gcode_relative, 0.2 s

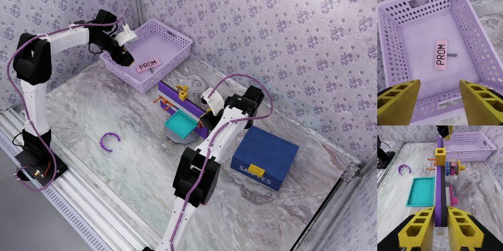R 443 -89 176, -1 78 -62, 100 0 -1, 18. L 499 382 113, 55 -12 -83, -28 -96 -5, 66. Camera -68 -481 1057, 42 38 -82, 67 -74 -1

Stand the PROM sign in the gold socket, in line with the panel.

T1 G91 G1 X0.0 Y0.0 Z0.0 A0.0 B0.0 C0.0 S17.7
T2 G91 G1 X23.0 Y5.5 Z-18.1 A0.6 B-0.2 C0.2 S65.8
